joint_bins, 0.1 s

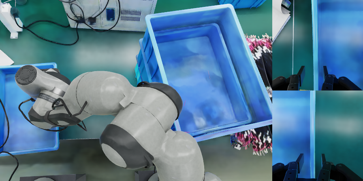R joints 24 38 26 -110 -25 142 62, 398 227 127, 1 0 -100, 7 -100 0, 40. L joints 1 19 28 -144 -24 159 45, 383 498 124, 1 0 -100, 7 -100 0, 41. Camera 142 -46 1167, 28 -10 -96, -4 -100 9

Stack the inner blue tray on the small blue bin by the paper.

122 117 133 120 134 125 122 141 117 115 137 125 145 122 109 139
